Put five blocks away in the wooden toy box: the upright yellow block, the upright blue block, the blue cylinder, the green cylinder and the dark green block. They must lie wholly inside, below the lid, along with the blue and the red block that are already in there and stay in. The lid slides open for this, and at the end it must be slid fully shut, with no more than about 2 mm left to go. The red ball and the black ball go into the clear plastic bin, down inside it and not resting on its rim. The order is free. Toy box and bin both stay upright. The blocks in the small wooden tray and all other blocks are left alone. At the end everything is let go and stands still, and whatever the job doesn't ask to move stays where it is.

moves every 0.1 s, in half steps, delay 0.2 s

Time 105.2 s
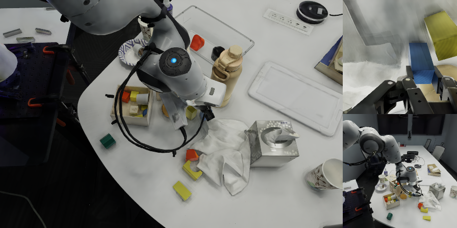C563 R533673345535592515461500592030e435533339

R497500502500500500471
hold
hold
hold
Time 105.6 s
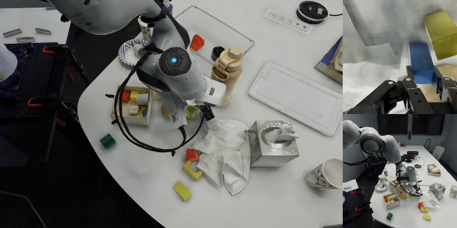C563 R533673345535592515462499593029e435533340

hold
R486476499
R474454499
R473416509499502503490
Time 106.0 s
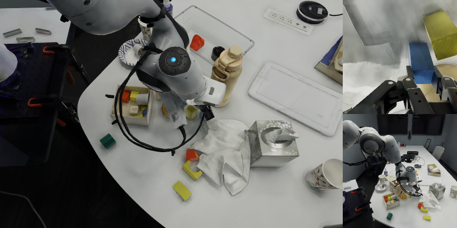C563 R533673345536592515462500593029e435532340

R476380519499504505490
R479350536497508506490
R477336551496508509490
R469334562496510514490
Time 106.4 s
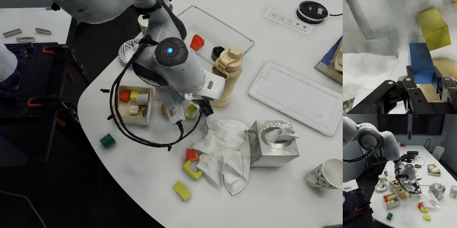C563 R532665346536592513464501593029e432525342

R463336568496510516490
R459342568496512516490
R456346568496514516490
R450352569497514515490
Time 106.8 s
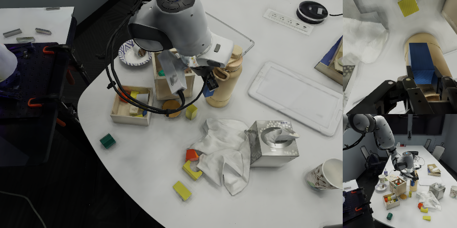C563 R532643355534594509468502595029e426509353

R445356568497514515490
R437362570496514516490
R431368571496514516490
R420410568497512515490
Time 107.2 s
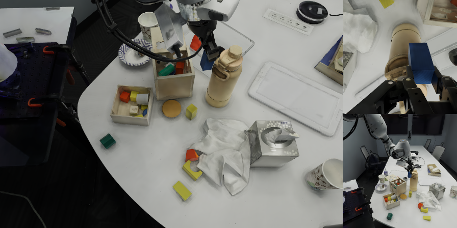C563 R529622367530595505475503597029e415495364

R410452565498510513490
R416486550498508513490
R435530531497506511490
R458552515497506511490
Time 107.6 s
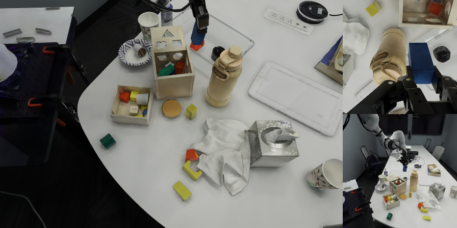C563 R520610378525597502481503598029e405487369

R476560507498506508490
R493558504499504505490
R502552503
R505544504
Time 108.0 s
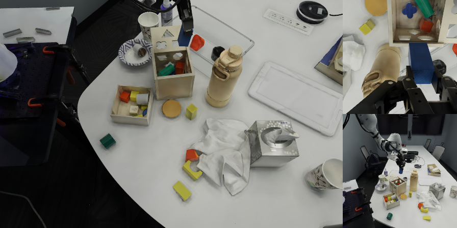C563 R512617381520598500484504599029e404487371

R505534504
R505524504500500500490
R504518507
R504516507
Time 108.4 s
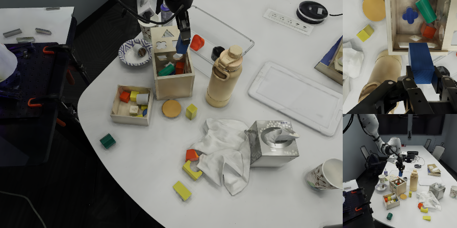C563 R511624381519598499485504599029e408489372

R504516507
R504516507500502500490
R504514507
R506508506
